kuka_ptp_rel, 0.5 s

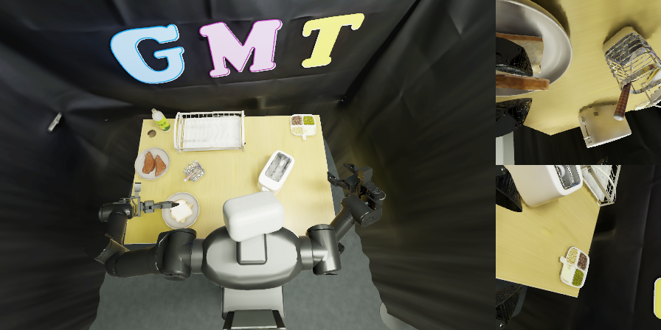R joints 3 -7 -46 -130 32 47 93, 383 -436 237, 76 32 -57, 39 -92 0, 92. L joints 16 68 -7 -71 57 35 -83, 246 402 87, 14 -91 -39, -30 -42 86, 29. Camera 35 6 1287, 34 0 -94, -3 -100 -1

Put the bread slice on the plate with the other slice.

L: PTP_REL {A1 -4.57, A2 0.20, A3 -1.70, A4 2.39, A5 -1.92, A6 1.68, A7 -2.49}
L: GRIP(30.1)
